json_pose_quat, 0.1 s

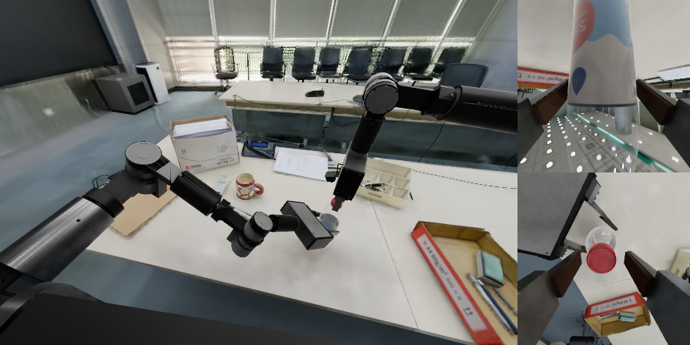R 503 -182 227, 0 0 -100, 93 -37 0, 50. L 502 -179 113, 44 -72 -53, 85 52 0, 71. Base. Head 7 40. Camera 130 8 627, 76 9 -64, 12 -99 0
{"right": {"position": [0.503, -0.182, 0.227], "rotation": [0.000, -0.829, -0.559, 0.001], "gripper": 0.050}, "left": {"position": [0.502, -0.179, 0.113], "rotation": [0.422, 0.427, 0.764, -0.237], "gripper": 0.071}, "base": [0.000, 0.000, 0.000], "head": [0.119, 0.699]}

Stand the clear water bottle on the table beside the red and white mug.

{"right": {"position": [0.503, -0.182, 0.226]}, "left": {"position": [0.502, -0.179, 0.112], "rotation": [0.422, 0.425, 0.765, -0.238], "gripper": 0.072}, "head": [0.118, 0.699]}
